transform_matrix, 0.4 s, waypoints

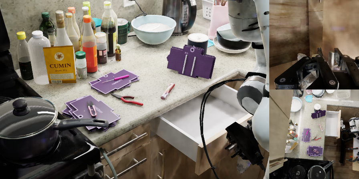R 287 -207 -82, 49 1 -87, 87 1 49, 30. Camera -243 638 764, 66 -52 -54, -62 -78 0
matrix: -0.012 0.873 0.488 0.287 1.000 0.007 0.012 -0.207 0.007 0.488 -0.873 -0.082; gripper: 0.030

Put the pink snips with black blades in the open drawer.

matrix: -0.092 0.881 0.464 0.276 0.996 0.089 0.028 -0.206 -0.016 0.464 -0.886 0.017; gripper: 0.029
